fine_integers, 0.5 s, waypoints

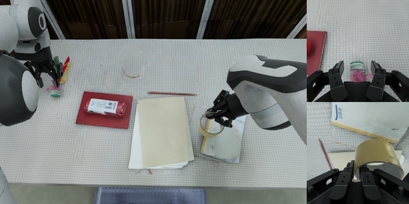R 409 -218 121, 6 50 -86, -100 0 -6, 9. L 528 399 88, -52 1 -85, 2 100 -1, 54. Camera 120 -24 835, 42 1 -91, 3 -100 0
40914,-21773,12061,-19159,18898,4498,946,52754,39949,8778,-317,-25921,2,5354

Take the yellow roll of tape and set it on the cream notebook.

40642,-29286,5949,-19207,18821,4531,45,52790,39919,8774,-307,-25908,-33,5396
